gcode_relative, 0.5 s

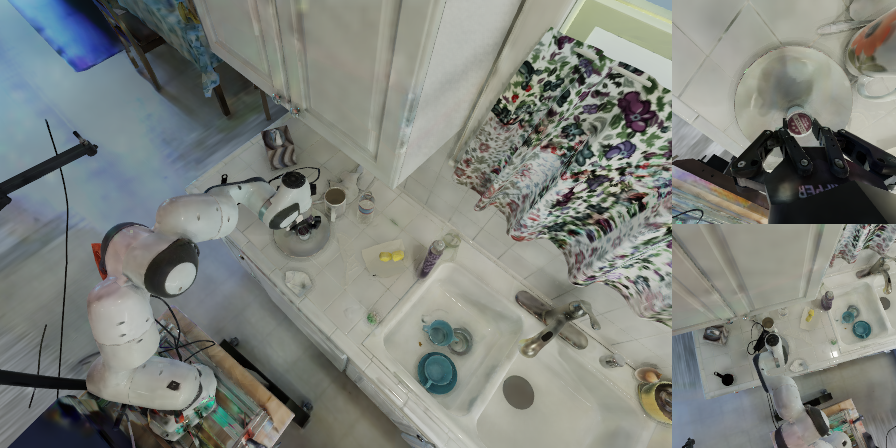R 619 53 256, -1 0 -100, 66 -75 0, 44. Camera 240 -392 1438, 36 28 -89, 61 -79 0

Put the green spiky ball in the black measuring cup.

G91 G1 X-0.2 Y-0.2 Z-0.7 A0.1 B0.0 C-0.1 S69.6
